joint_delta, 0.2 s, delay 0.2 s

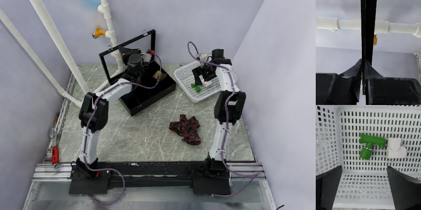R joints -4 127 117 -53 -18 -32, 515 -312 121, 45 28 -85, 53 -85 0, 86. L joints -29 125 101 30 -50 96, 574 157 316, 93 36 6, 5 4 -100, 6. Camera -156 -20 969, 50 -2 -86, -1 -100 2

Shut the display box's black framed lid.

R490446606345495492501 L431499363797447628494
